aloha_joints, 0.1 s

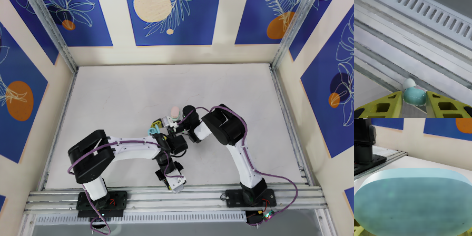R joints 37 134 59 71 -72 -11, 262 97 83, -33 94 -2, 93 33 15, 58. L joints -62 100 56 -44 36 87, 47 2 45, -50 -29 -81, -51 86 0, 19. Camera -179 -9 961, 52 0 -86, -2 -100 -1
[-1.086, 1.738, 0.978, -0.772, 0.627, 1.526, 0.21, 0.654, 2.332, 1.031, 1.234, -1.253, -0.199, 0.62]

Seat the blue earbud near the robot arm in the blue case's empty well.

[-1.005, 1.585, 0.934, -0.892, 0.648, 1.330, 0.17, 0.647, 2.347, 1.034, 1.250, -1.260, -0.244, 0.19]
